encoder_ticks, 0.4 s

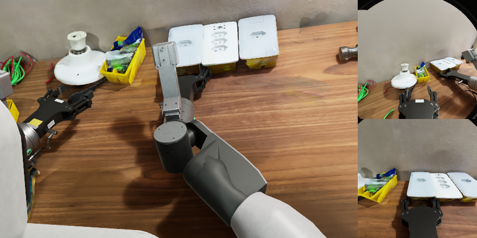R joints 24 9 -53 -82 37 14 -45, 574 18 16, 93 11 -34, 11 -99 -1, 69. L joints 5 68 31 -116 -58 -4 19, 475 240 76, 91 -29 -30, -30 -95 1, 69. Camera -3 -202 704, 53 26 -81, 14 -97 -22
2322,2151,1448,1120,2470,2212,1535,69,2100,2824,2405,723,1384,2007,2260,69

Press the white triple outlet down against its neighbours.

2321,2161,1438,1108,2474,2213,1526,70,2100,2824,2405,723,1384,2007,2260,70
